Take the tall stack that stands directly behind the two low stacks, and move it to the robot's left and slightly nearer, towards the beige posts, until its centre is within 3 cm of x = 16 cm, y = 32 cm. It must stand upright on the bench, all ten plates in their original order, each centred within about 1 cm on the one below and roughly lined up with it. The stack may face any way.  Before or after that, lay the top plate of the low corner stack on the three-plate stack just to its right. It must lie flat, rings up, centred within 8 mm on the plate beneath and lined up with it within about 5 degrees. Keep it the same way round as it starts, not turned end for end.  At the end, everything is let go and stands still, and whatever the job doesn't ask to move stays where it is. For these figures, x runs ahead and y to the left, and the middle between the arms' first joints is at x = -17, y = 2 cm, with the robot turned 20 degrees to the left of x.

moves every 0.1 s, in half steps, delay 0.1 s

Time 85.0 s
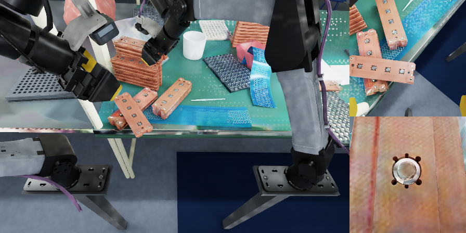C550 R481591392449580531548497588060 L469560324550574545567500425081

R446394526526468537490
R450402526524476537490
R454408527522482537490
R454402533523486539490
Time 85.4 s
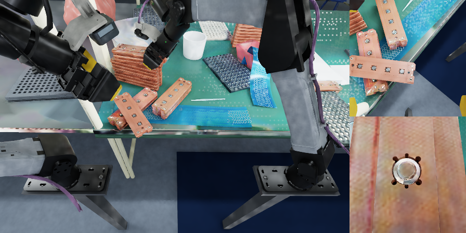C550 R481595391448582523539499592060 L469560324550574545567500425081

R452402532523486539490
R452402532521486539490
R452402532521486539490
R452402530523488539490
R452402530524488537490
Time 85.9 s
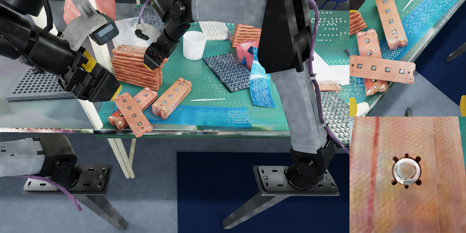C550 R482595391448583522538499592060 L469560324550574545567500425081

R452402530524488537490
R452402530524488537490
R454406531522490537490
R456414529522492533490
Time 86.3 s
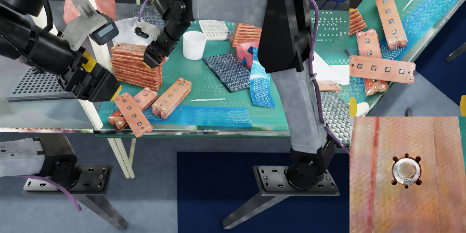C550 R481593392445581521536500593060 L469560324550574545567500425081

R461426525521494529490
R467438522519496525490
R473446519518498520490
R482454518516500516490
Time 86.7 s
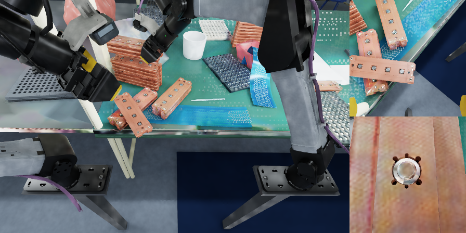C550 R477589393439576522533500594060 L469560324550574545567500425081

R486460514513500512490
R493468509509502507490
R497472506507502505490
R500476502505502505490
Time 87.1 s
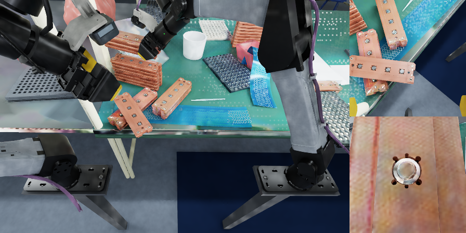C550 R475586395435572525533498594060 L469560324550574545567500425081

R500480502
R500488500
hold
R502516498
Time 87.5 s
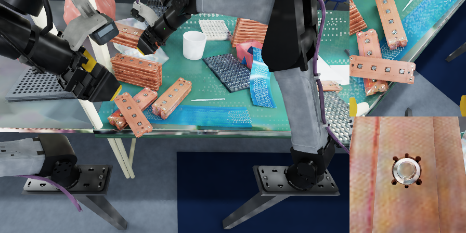C550 R475581396433569527533495594060 L469560324550574545567500425081

R504524499495502495490
R504524499495500493490
R504522499495500493490
R504522497495500495490
R504522499495500495490
R504532499495500493490
R504542500493500491490
R506554501491500491490
R506562503491502491490
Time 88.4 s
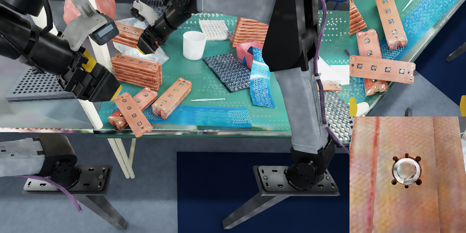C550 R475581396433569527533495594060 L469560324550574545567500425081

R505568505489500491490
R505574505489500489490
R505574507489500489490
R505574507489500489490
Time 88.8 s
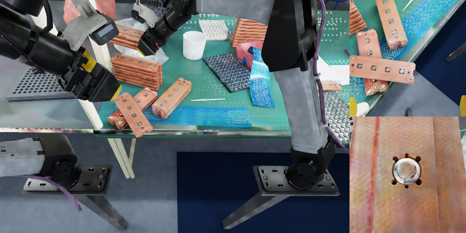C550 R475583395434570526533496594060 L469560324550574545567500425081

R505574507489500489490
R507572507489500489490
R507568507491500491490
R507562507491500491490
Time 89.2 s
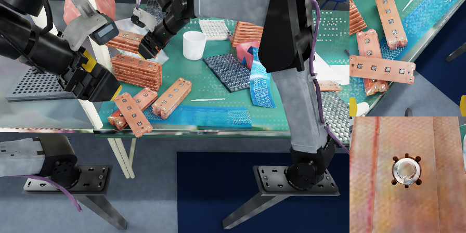C550 R475586396435572525533497594060 L469560324550574545567500425081

R507556507493500491490
R505556505493500491490
R505556505493500491490
R505554505493500491490
R505554505493500491490
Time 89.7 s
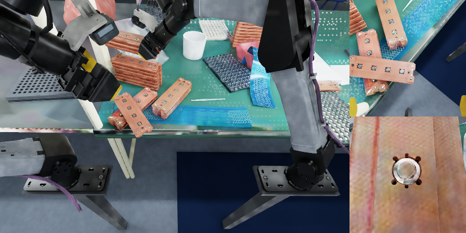C550 R475587396435572525533497594060 L469560324550574545567500425081

R505550505493500493490
R506532503495500495490
R504510500
R502496498
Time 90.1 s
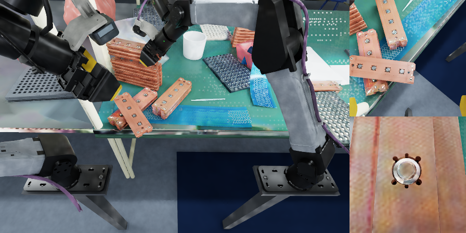C550 R476594397438575523534500594060 L469560324550574545567500425081

R499492496
R499492496
R499492496
R499492496
R499492496
R499494496
R499494496
R499494496
R499494496
R499496496
R499500496
R498504498500500500490
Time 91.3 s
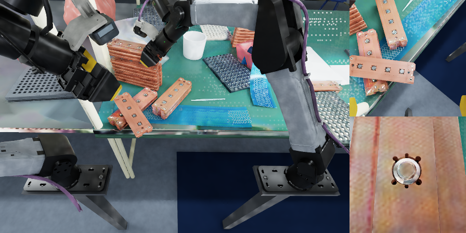C550 R477595396439576522534500594060 L469560324550574545567500425081

R496508500500500500490
R496508501500500500490
R496514503498500498490
R496522503
R496528501
R496532501496500498490
R496536503
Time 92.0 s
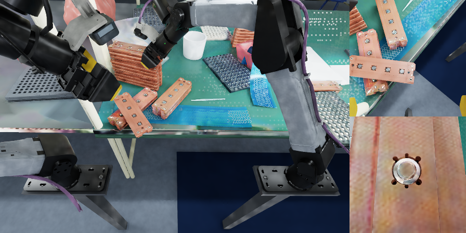C550 R477597396439577521534500594060 L469560324550574545567500425081

R496532503
R494532503
R494532503496500498533
R494532503496500498533
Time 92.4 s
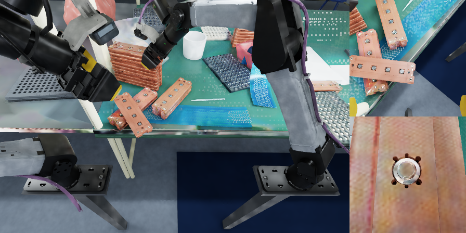C550 R477597396439576521534501594062 L469560324550574545567500425081

R496532501497500496528
R509548493490502487500
R516558488486502484500
R518560488486502484500
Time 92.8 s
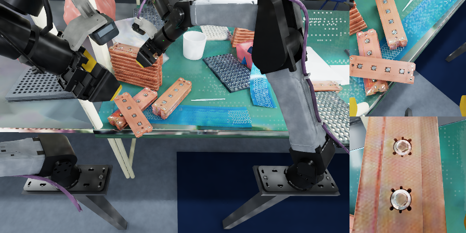C550 R474593398434571524533498594092 L469560324550574545567500425081

R524560485484502482500 L497502508498488502500
R527548481484502482500 L494506517496476501500
R529516479488502484500 L492516531493462505500
R531486482491500489500 L491524543493450509500
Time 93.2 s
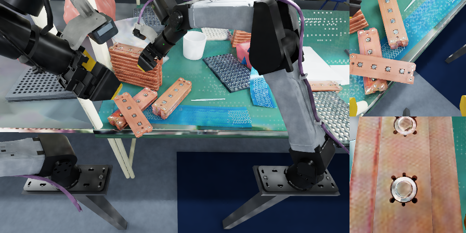C550 R476598397438575521533501594092 L468561325548574546570499429081

R536454482493500491500 L491536553488436513500
R540426483497500494500 L493544560486426512500
R542400483500498498500 L493548560487418510500
R546378484504496502500 L493550558489414509500
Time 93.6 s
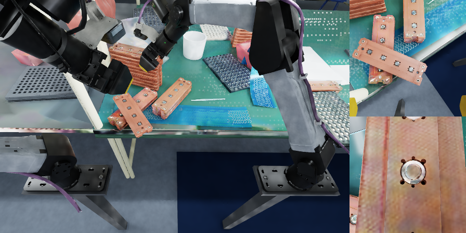C550 R478596394441579517532504595092 L468566331530581550587498451081

R553364495508490513495 L495548554493412505500
R560358503511482524495 L494548552496410503500
R584376523516478532492 L494546548500408500500
R602394537519474539494 L496544546502408500500
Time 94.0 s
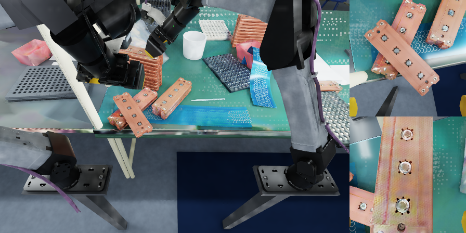C550 R484581396436575517528502596087 L469575338505587549599501489081

R626420544520472549494 L497540544508408499500
R635434549523470557500 L497538544510410499500
R638446541520470563500 L493534539512420501500
R633444533522472569500 L494528535512430501500
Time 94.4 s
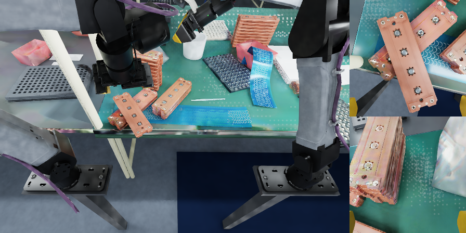C550 R506575407421559516522503598080 L470584343485589544595502530081

R611442514520474565500 L490520529511448505500
R593440499517476559500 L489514525509466509500
R564444492515482544500 L486506518509480509500
R546464490508488529500 L484500514507488511500
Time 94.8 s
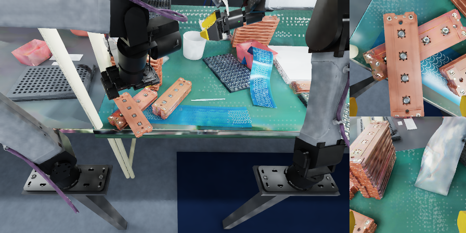C550 R527573415407534515517504598080 L471588346476588540586500552081

R522480483504492519500 L484498512507492511500
R510486481501494510500 L486498512507494511500
R504488482499494508500 L485500510506496513500
R504484482499496506500 L485500510506496513500
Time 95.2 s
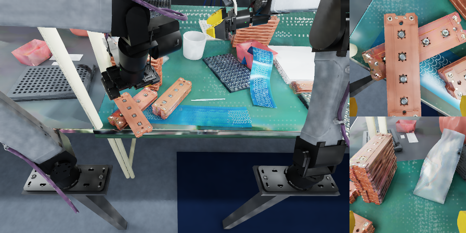C550 R530571415404526513514502599080 L471588347475588540584499554081

R506486485 L485500508505496511500
R506488485 L487498504503498508500
R506488487 L490498501501498506500
R505486489 L492498499
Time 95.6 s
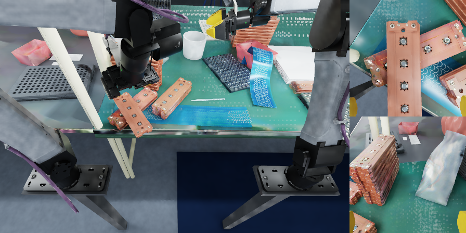C550 R530571414404524511513503599080 L470588348472586542583500555081

R505482493 L495500495
R503486494 L495500495
R500494498 L497502496
L499502496
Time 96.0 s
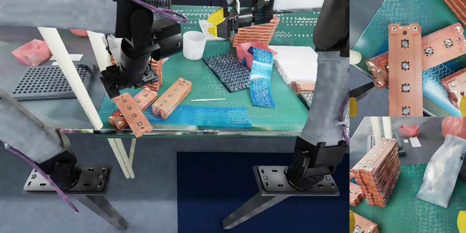C550 R531568413403523511512502599080 L469587349470586542583501556081

R500508502
R500508502
R500508502
R500508502
R500506502
R500506502
R500506502
R500506502
R500506502 L508510499500500496505
R500506502 L514520500503498494505
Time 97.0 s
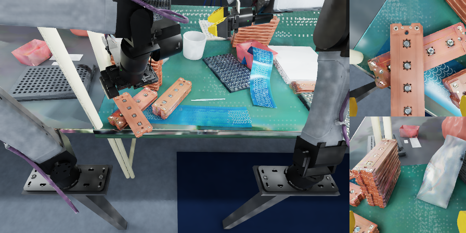C550 R531568413403523511512502599080 L469587348470586542583502556082

R500506502 L521544497503498492509
R500506502 L525568493505496491507
R500506502 L528590485503498492500
R500506500 L532596482503500490500
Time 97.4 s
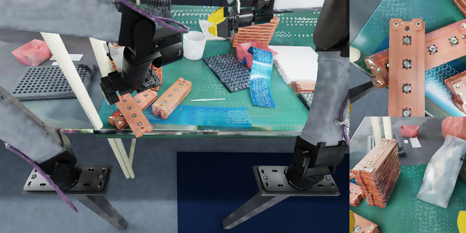C550 R531568413403523511512502599080 L469593347469586541582502558092

R500506500 L527568491505500489500
R500506502 L525562491505500489500
R500506500 L523558491503500490500
R500506500 L518560488501502494500
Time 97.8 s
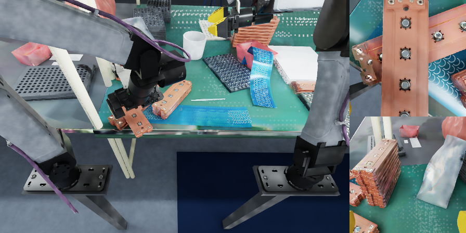C550 R531568413403523511512502599080 L471603345470585542581500558092

R500506500 L511556489
R500506500 L511548491501502494500
R500506500 L509544491501504494500
R500506500 L509536491
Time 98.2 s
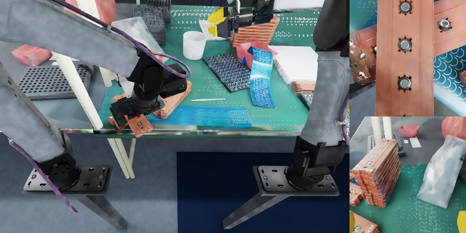C550 R531568413403523511512502599080 L472610344469585542582501558092

R500506502 L507532493
R500504502 L505530493498502498500
L503534492
L501532490
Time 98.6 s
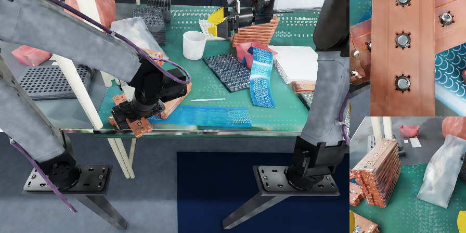C550 R531568413403523511512502599080 L472612344470585542582501557092

L497530490498502500500
L496528487
L497524490
L499520490
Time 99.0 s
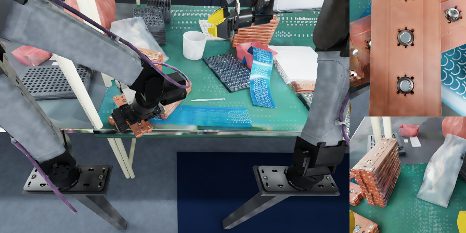C550 R531569413403523511512502599080 L472615343469585542582502558092

L501516492
L501516492
L501516492
L501516492
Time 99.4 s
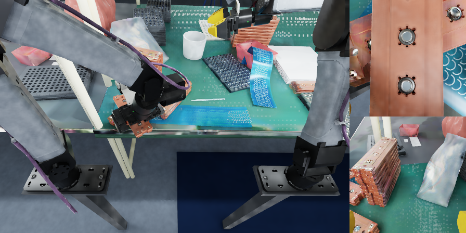C550 R531569413403523511512503599080 L472615343469585542582502558092

L501514492
L502508496
L502504498
hold
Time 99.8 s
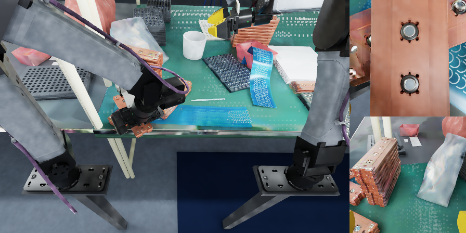C550 R531569413403523511512503599080 L472617343470585542582501557092

hold
L499502496
L499502496
hold
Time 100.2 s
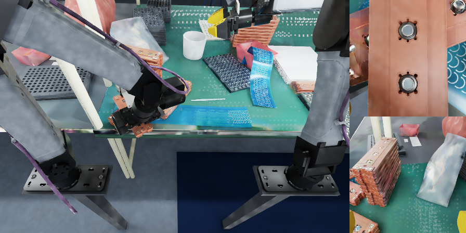C550 R531569413403523511512503599080 L472617342470586542582501557092

hold
L500500500498500502460
L500500500498500502460
L500498500498500502460
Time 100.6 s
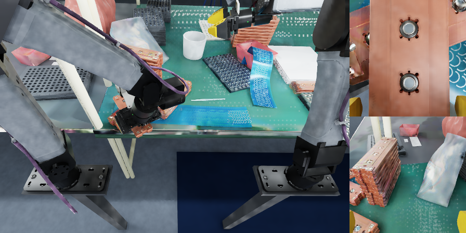C550 R531569413403523511512503599080 L472617342470586542582501557067

L500498500500500502460
L500498500500502502460
L500498500500500502460
L500492500
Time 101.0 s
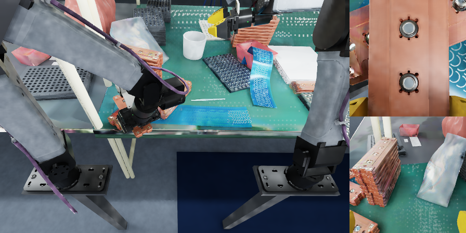C550 R531569413403523511512503599080 L472617342470586542582501557060

L500484502
L500466502502500500490
L500450504
L501430508506500497490
L501414510511500495490
